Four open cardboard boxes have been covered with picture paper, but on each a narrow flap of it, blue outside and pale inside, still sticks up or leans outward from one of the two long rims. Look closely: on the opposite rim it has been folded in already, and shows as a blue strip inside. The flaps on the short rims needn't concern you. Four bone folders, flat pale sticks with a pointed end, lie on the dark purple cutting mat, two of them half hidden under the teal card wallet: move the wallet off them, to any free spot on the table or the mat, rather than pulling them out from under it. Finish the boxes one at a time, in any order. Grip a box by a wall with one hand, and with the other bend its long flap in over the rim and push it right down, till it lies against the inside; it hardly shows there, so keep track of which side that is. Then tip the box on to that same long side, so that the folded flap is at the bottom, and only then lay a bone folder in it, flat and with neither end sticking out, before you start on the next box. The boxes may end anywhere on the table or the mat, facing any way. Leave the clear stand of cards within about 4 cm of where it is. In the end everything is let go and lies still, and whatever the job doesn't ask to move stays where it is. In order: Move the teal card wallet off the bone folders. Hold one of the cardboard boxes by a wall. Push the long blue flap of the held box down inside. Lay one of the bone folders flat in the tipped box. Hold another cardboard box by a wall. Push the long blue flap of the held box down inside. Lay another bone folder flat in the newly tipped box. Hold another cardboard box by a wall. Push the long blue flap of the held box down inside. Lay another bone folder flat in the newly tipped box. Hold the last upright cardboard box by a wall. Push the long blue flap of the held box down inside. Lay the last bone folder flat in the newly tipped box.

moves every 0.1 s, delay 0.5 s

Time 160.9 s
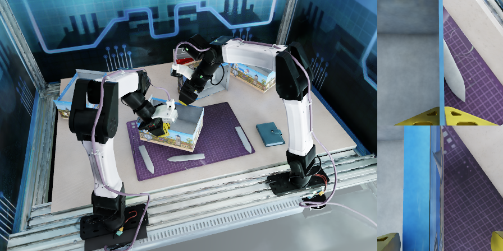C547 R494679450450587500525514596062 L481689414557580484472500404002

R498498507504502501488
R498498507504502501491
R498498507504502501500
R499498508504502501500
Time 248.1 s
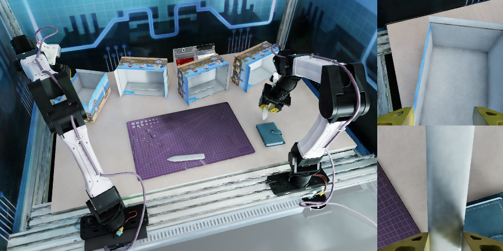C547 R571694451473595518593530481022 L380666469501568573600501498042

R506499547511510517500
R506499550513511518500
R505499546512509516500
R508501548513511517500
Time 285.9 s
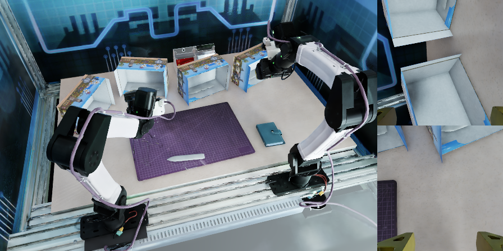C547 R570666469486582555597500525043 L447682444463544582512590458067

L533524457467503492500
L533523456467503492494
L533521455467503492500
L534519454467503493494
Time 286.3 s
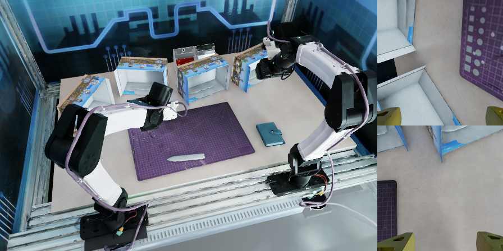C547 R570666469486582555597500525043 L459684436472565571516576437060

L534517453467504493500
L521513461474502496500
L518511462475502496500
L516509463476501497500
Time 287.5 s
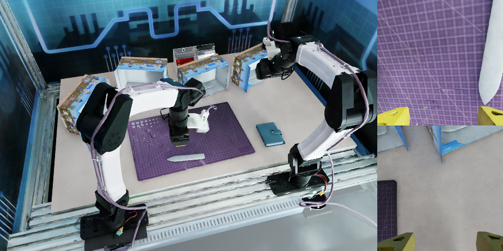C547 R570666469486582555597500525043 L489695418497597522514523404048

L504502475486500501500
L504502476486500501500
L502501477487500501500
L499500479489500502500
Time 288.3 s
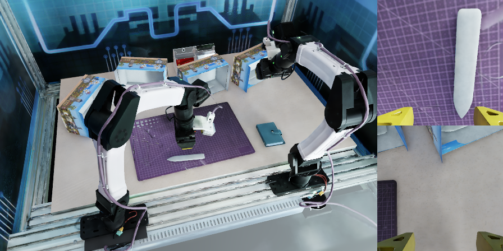C547 R570666469486582555597500525043 L495697414502599510512510401044

L495500483492499503500
L494501487494499503500
L495501490495500503500
L496501494497500502500
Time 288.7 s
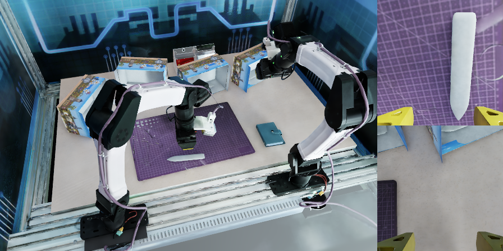C547 R570666469486582555597500525043 L496697413502600508512508401044

L498500497
hold
hold
hold
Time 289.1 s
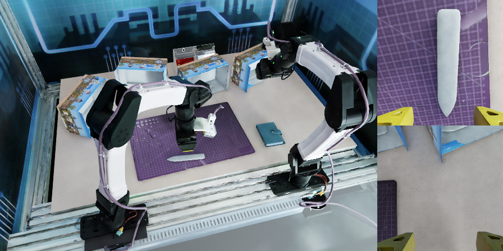C547 R570666469486582555597500525043 L496697409501600503513503401044

hold
L496514501
L491528500
L487539500
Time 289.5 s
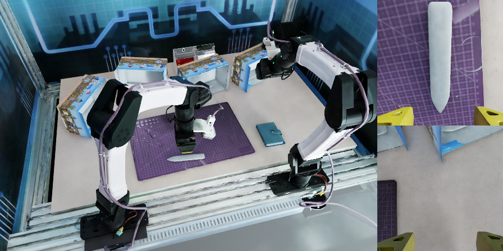C547 R570666469486582555597500525043 L495697408500600500513500401044

L489541501
L495536507503500498500
L498526510504500497500
L499523510504501497500
L498521508503501498500
L498519507
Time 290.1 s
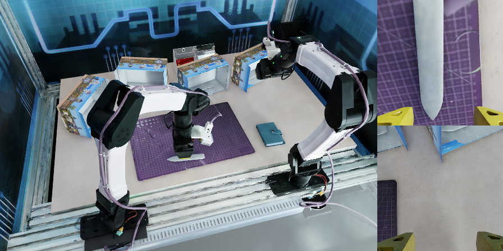C547 R570666469486582555597500525043 L492704405498600498513498401044

L496515505
L496511504
L495508503502501499494
L494508503501501500494
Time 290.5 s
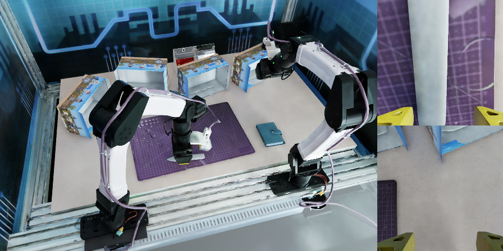C547 R570666469486582555597500525043 L492710406499600500513500401044

L494508502501501500488
L495507503501501500488
L495506502501501500488
L497504502501501500488
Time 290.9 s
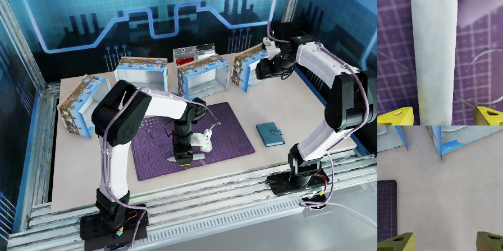C547 R570666469486582555597500525043 L493713407500600500513500401042

L498503501501500500488
L497503501501500500491
L497503500500500501494
L497503500500500501494
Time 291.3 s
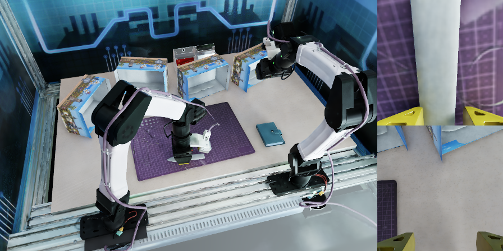C547 R570666469486582555597500525043 L492714407500600500513500401027

L497493500500500501504
L497483500
L498483501
L498483501
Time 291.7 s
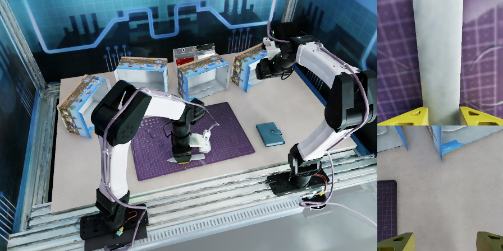C547 R570666469486582555597500525043 L492714407500600500513500401022

L498483501
L499483501
L499483501
L499483501
L500484502
L501488503
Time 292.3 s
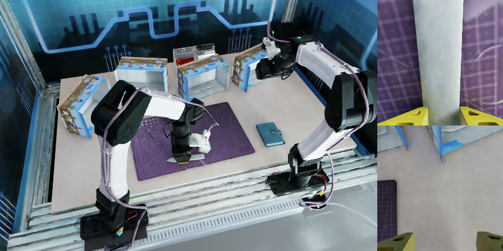C547 R570666469486582555597500525043 L492714407500600500512500401022

L500494502
hold
hold
hold
hold
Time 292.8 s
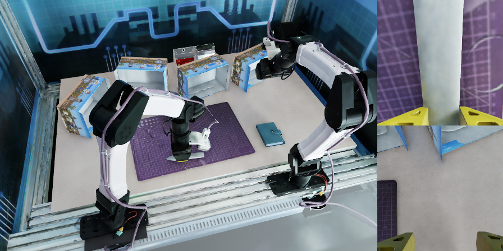C547 R570666469486582555597500525043 L491710407500600500512500401022

hold
hold
hold
hold
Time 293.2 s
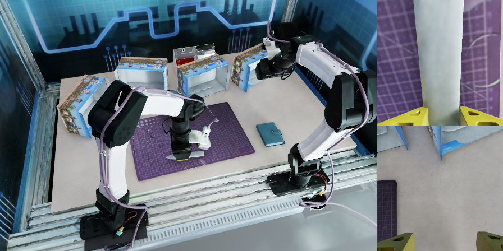C547 R570666469486582555597500525043 L491709407500600500512500401022

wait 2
L497481504502498501500
L492461506504496502500
L481463513508490505500
L469474516510485508500
L458493516510480512500
L455503517510478514500
L455506517511478514500
L456506519513478514500
L457505523515478513500
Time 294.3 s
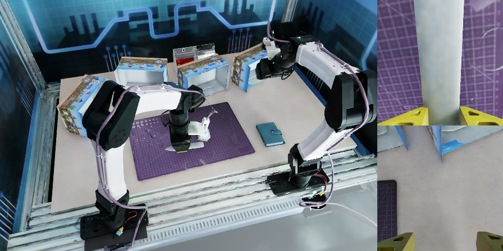C547 R570666469486582555597500525043 L490700411500600507516507402022

L459504525517478512500
L459504526518478512500
L459504526518477512500
L459505527518477513500
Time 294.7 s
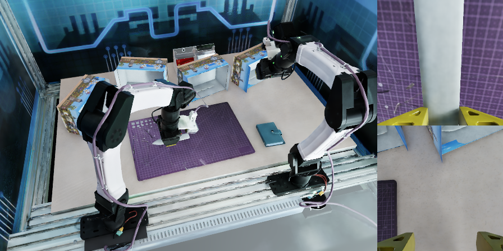C547 R570666469486582555597500525043 L477700417485598515533519407022

L458507527517477513500
L458511526516478514500
L458512525516478514500
L458511525516478514500
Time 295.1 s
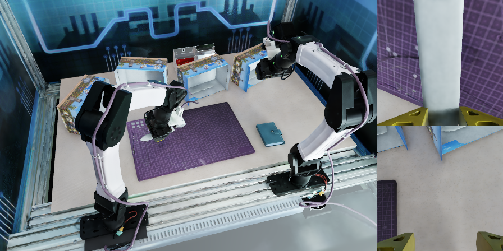C547 R570666469486582555597500525043 L465700424470593523547535419022

L459509525517478514500
L461507525517479514500
L467504524517481513500
L473501524516484511500
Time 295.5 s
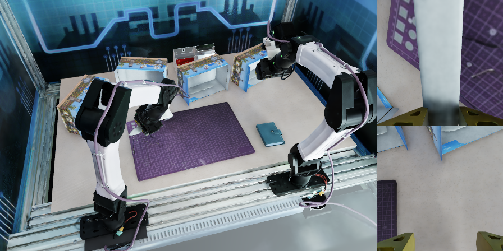C547 R570666469486582555597500525043 L452699432455585529557552437022

L482499520514488508500
L485499517512490507500
L486501515510491507500
L486502514509491507500
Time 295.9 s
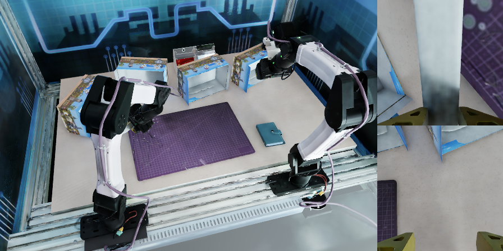C547 R570666469486582555597500525043 L440702437440575527561565454022

L486503513509491506500
L488503511508492506500
L489503511508493506500
L489503511508493506500
